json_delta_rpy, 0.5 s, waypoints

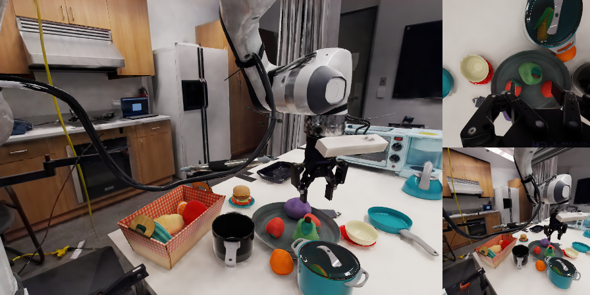R 614 -75 154, 0 1 -100, -87 49 1, 66. Camera 117 -318 433, 60 75 -26, 78 -63 -3

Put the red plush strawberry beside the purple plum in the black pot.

{"arm": {"position": {"x": 66.3, "y": 41.0, "z": -23.7}, "rotation": {"roll": -0.8, "pitch": 0.0, "yaw": 1.6}}}
